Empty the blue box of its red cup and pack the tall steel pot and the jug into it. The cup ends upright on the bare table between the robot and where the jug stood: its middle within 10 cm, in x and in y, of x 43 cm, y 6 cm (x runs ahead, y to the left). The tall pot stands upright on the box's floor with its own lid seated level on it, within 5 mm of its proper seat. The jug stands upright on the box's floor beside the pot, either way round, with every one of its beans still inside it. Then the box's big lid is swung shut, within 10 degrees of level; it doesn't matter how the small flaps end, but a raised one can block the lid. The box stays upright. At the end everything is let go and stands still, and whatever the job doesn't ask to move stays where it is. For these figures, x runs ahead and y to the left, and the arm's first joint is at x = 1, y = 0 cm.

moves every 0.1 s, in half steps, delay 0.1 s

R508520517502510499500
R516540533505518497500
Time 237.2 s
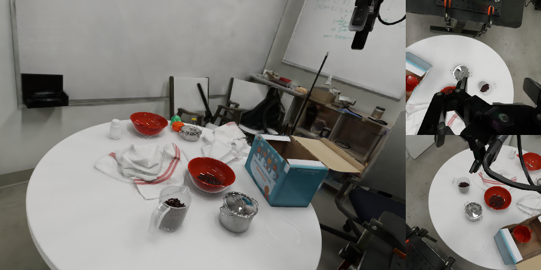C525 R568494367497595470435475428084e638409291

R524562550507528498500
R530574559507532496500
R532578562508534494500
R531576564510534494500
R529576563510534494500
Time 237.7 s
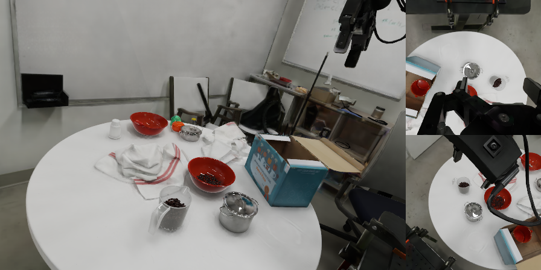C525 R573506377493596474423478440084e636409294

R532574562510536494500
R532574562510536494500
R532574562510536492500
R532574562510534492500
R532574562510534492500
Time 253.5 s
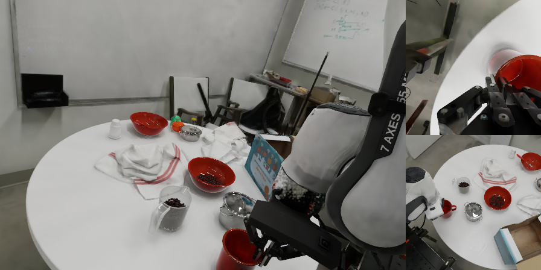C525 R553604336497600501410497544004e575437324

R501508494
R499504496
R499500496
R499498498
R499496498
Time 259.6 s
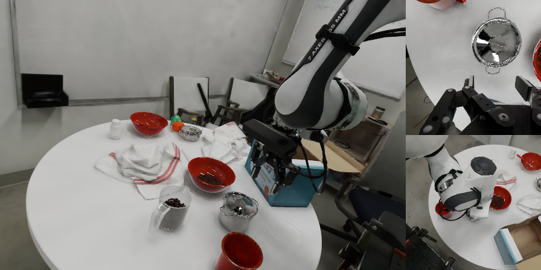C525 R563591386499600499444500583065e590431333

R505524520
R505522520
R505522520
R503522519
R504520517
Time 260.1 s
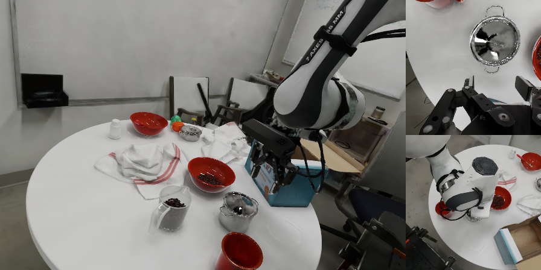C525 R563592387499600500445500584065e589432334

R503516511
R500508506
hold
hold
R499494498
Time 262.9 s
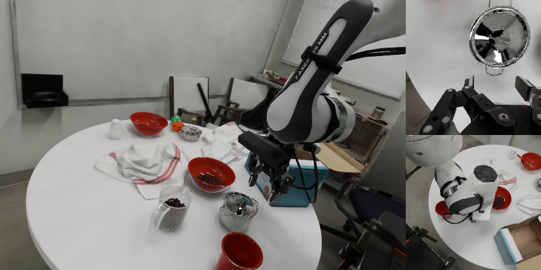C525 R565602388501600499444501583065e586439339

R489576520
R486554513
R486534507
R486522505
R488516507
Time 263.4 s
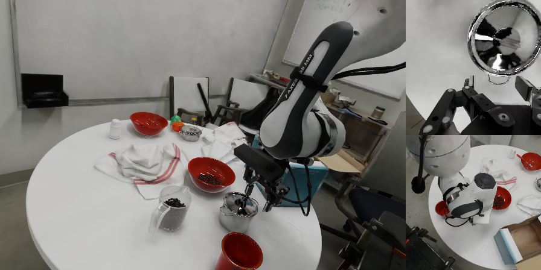C525 R565609388502600499443502582065e584445344

R489516510
R491516510
R491516510
R494516509
R496516507
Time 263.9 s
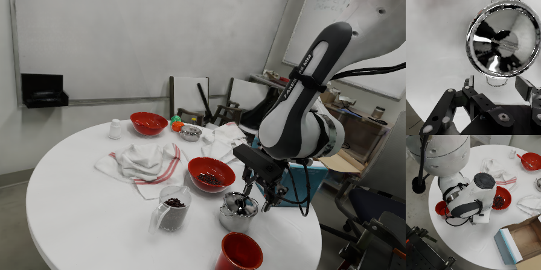C525 R564609388501600500442500582065e584446344

R499512504
R500506502500500500460
R498500500500500500460
R498498500500500500460
R498496500500500500460
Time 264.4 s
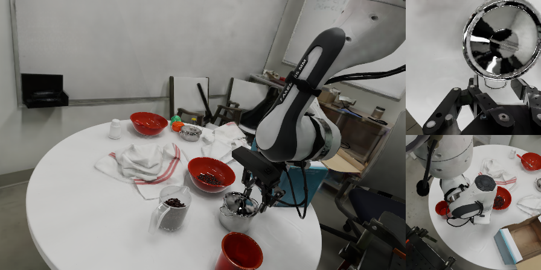C525 R563611389500600500442500582044e584447345

R500496498500500500460
R500496498500500500465
R500496498500500500465
R500496498500500500466
R500496498
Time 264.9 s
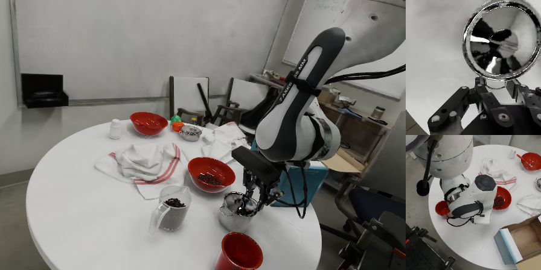C525 R563611389500600500442500582035e584445344

R500496498
R500496498
R500496498
R503466497
R503434497
R509392504500498500490
R518356509499494498490
R529348522497482497490
R536352530497470497490
R542374536496466499490
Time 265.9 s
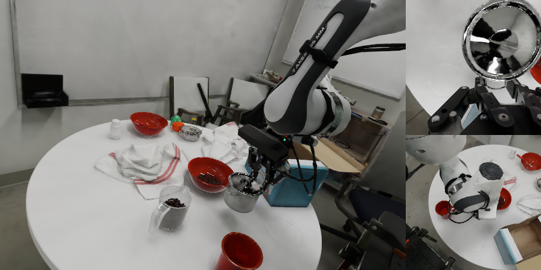C525 R564594394499600502438498579035e588436338

R548396537495466497490
R548414539495468497490
R545422541497468497490
R543426548497468497490
R540428554497468497490
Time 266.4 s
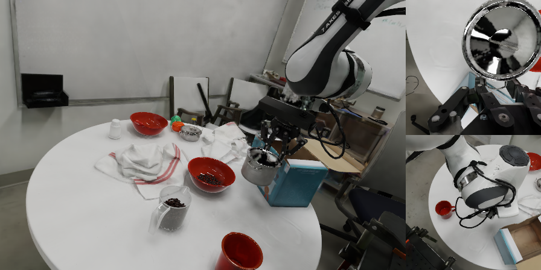C525 R570575404498600501422498563035e599425332

R542432562497468495490
R542436569497468495490
R545444574497468495490
R548452578497468495490
R549462583497466495490
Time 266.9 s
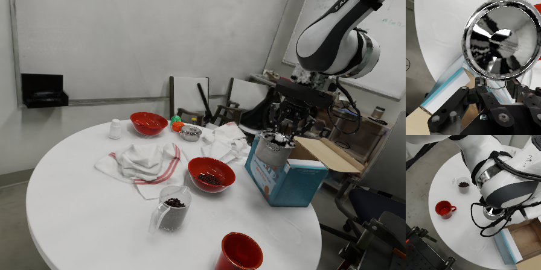C525 R576565415498600501413498548035e605422332

R550470585497464495490
R550480587498464493490
R549492591498462493490
R547506592498462493490
R546514594498462493490
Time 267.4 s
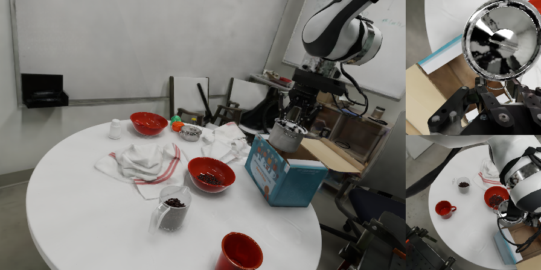C525 R585558430497600502403497526035e609424336

R534516571496474493490
R531520566495476495490
R528518561495478495490
R526518560497480495490
R523514547497486495490
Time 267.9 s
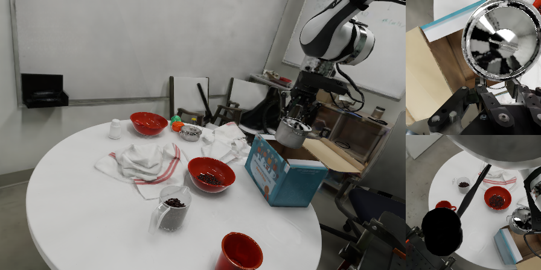C525 R590560441498600502401498510035e609429343

R520516542497488495490
R518514536495488495490
R518514534495490495490
R518512534497490495490
R519512532497492495490
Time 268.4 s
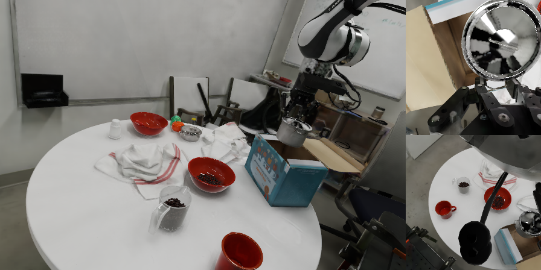C525 R592561447498600502400498504035e610432347

R518512527497492497490
R518512527495492497490
R516512525495492497490
R513510520497496495490
R511510515497498495490
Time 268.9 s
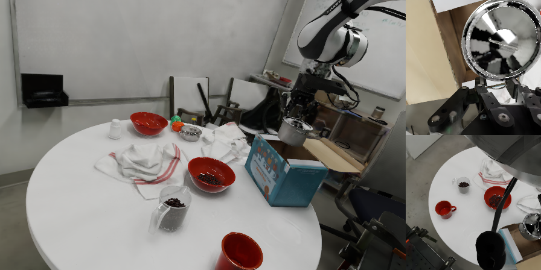C525 R594562450498600501400498499035e610434349

R510510511
R508508508
R510508509
R510506509
R510506509
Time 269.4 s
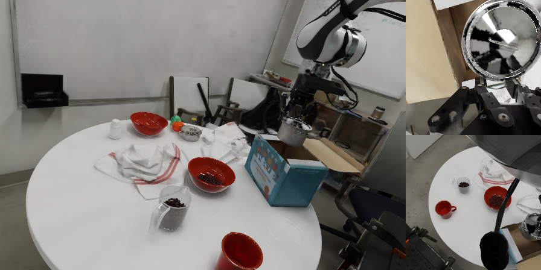C525 R594562451499600501400499499035e610435350

R509504506
R505502503
hold
hold
hold
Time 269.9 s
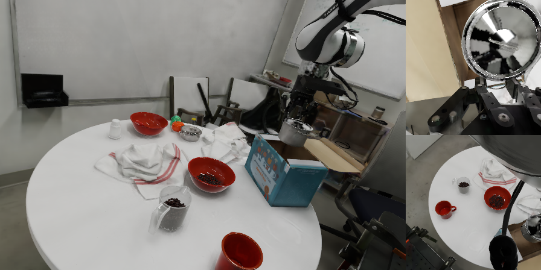C525 R595563452500600500400500498035e610436351

hold
hold
hold
hold
hold
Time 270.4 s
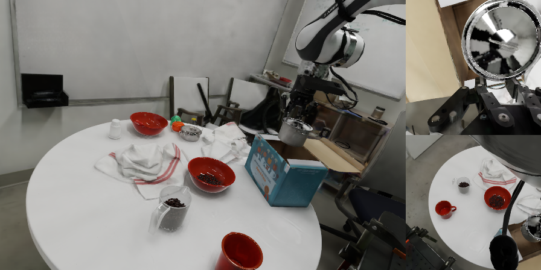C525 R595563452500600500400500499035e610437351

hold
R499522504
R497546512
R497572512
R498592516
R497600518
R497602518
R496598515
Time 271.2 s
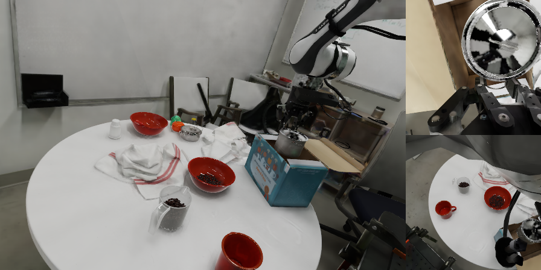C525 R595577451502600498400502498035e608443356

R497594514505500505490
R500588502505500505490
R502584490505500505490
R505578479505498505490
R508574469505498503490
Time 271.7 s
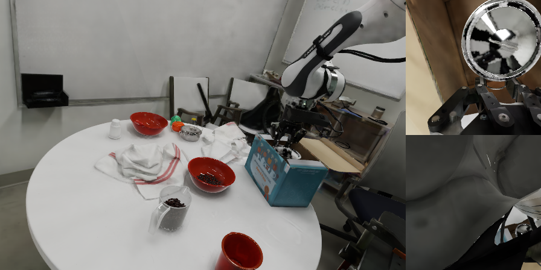C525 R595593449502600498400502499035e607451361

R509552473
R509548473
R508542475
R508540477503498505490
R508532484
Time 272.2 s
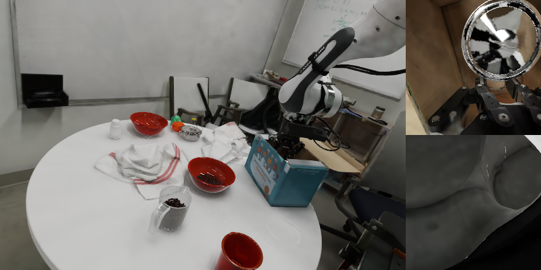C525 R596602444502600498400502500035e606455363

R507530487503498503490
R506528493505498503490
R506526493505498503490
R506526493505498503490
R506526493503498503490
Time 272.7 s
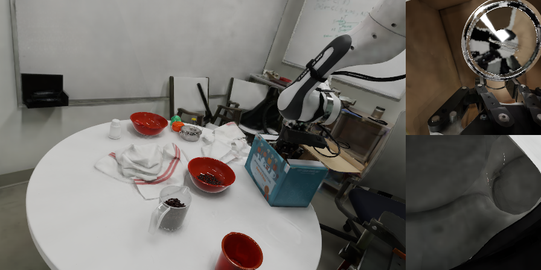C525 R597606442502600498400502500035e606457364

R505522495
R505520495503498503490
R505518495505498503490
R505514497505498503490
R505510497505498503490
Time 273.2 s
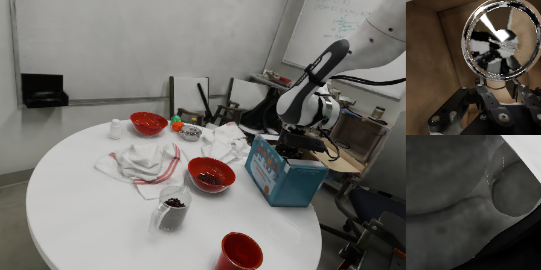C525 R597609441502600498400502500035e606458365

R507506498505496503490
R506504500503496503490
R507504498
R505504497
R505504497
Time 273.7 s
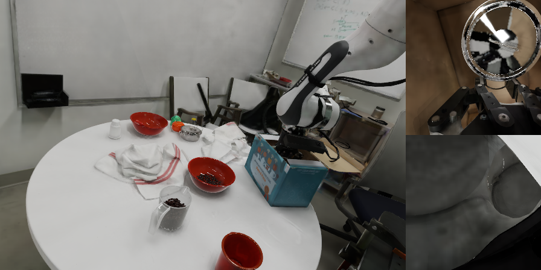C525 R597609441501600499400501499035e606459365

R503504497
hold
hold
hold
hold
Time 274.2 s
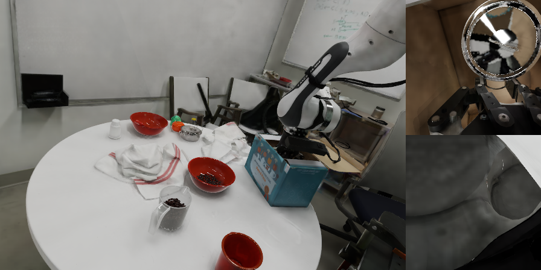C525 R598610440500600500400500498035e606459365

hold
R500500500500502500514
R500500498500502500513
R500498498500500500513
R500498498500500500507
R500466500
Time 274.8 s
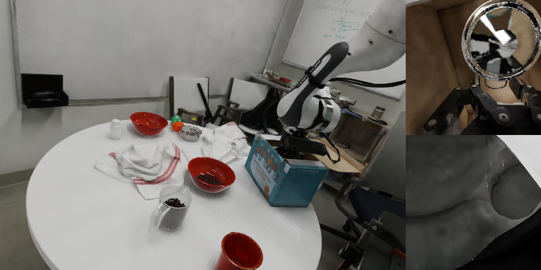C525 R598610441500600500400500498048e607458364

R500434502
R500388500
R501352494
R498334477
R491330463
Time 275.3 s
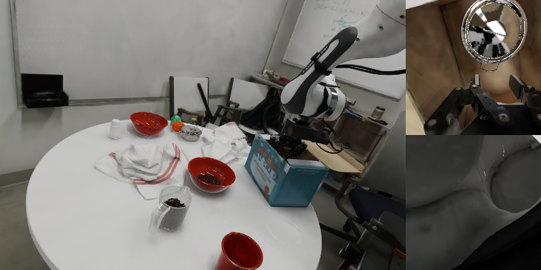C525 R596594444498600502400498499048e607449360

R476364442495508497500
R463398427495516497500
R452442413495524497500
R447470410495526497500
R444486411497526497500
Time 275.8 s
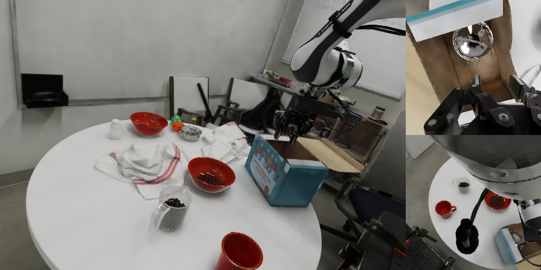C525 R587576435497600501400497506048e606435348

R442490419499528498500
R441490425500528500500
R440490427502528500500
R440490429502528500500
R440490429502528500500
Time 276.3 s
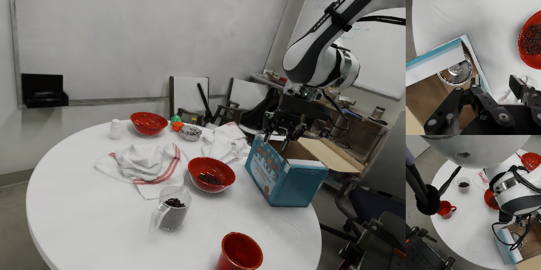C525 R574577421496600500402496521048e601431341

R439492431502528500500
R439494431502526500500
R439496433502524500500
R439498433502524500500
R438500435502524500495
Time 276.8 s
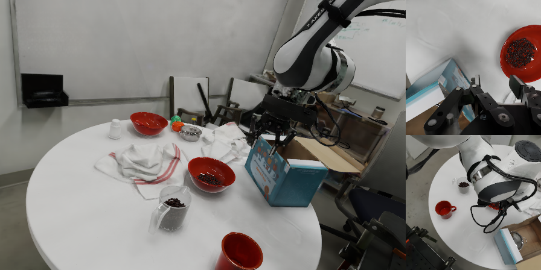C525 R561578409495600501406495534048e596429335

R438502435502524500495
R438504435502524500500
R440506437502524500500
R440508437502528500500
R439512439502530500500
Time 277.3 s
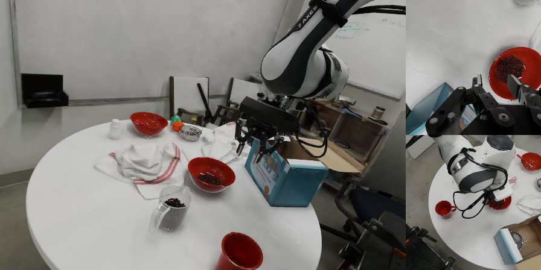C525 R548580396494600502411493546042e590429330

R437516440504532501500
R436520442504534499500
R436524442504534499500
R436526444504534499500
R435528446504532499500
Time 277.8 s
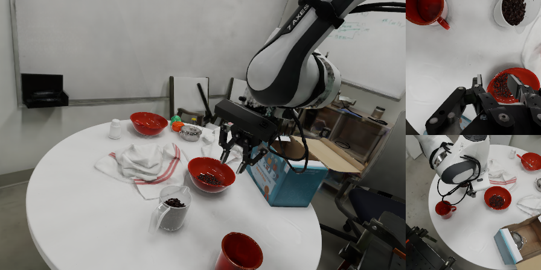C525 R535582383493600504421491561042e583430323

R435530448504532499500
R432530452504530499500
R428530453504530501500
R444524475504522501500
R448524478504520499500
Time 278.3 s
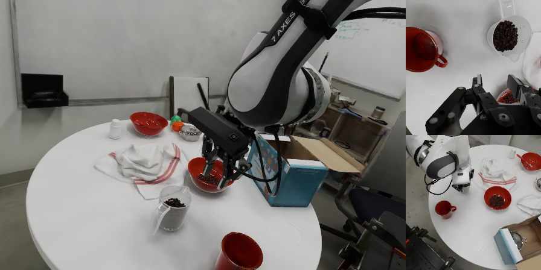C525 R524586370493600506432490573042e576433316

R453522484504520499500
R453522484504520499500
R459518490504514499500
R463516491504512499500
R466516495504512499500
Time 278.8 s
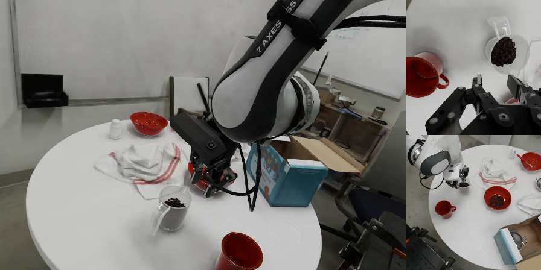C525 R518589365493599508439490578042e571436311

R468514496504512501500
R468512496504510501500
R470512496502510499500
R472512497502510499500
R472512497502510499500
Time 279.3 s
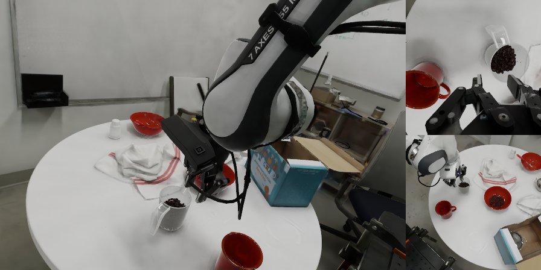C525 R514590363493599509442488581042e569438309

R474512495502508499500
R478510498502506499500
R483508504
R486506507
R487506509
